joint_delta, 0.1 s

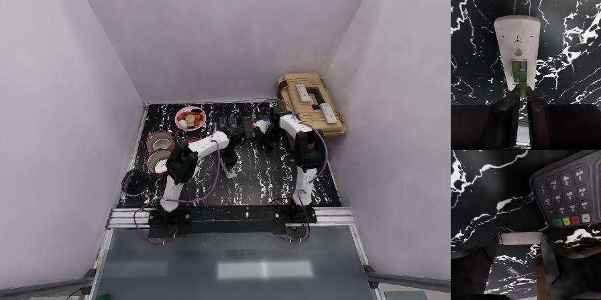R joints 9 118 89 -53 -10 -51, 395 -240 32, 10 17 -98, 88 -48 0, 61. L joints -46 120 97 -67 -3 -67, 248 9 52, 3 2 -100, 37 -93 -1, 9. Camera -179 32 952, 50 0 -86, -1 -100 0

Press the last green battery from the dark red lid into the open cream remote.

R500500500500500500495 L499509487522500500491
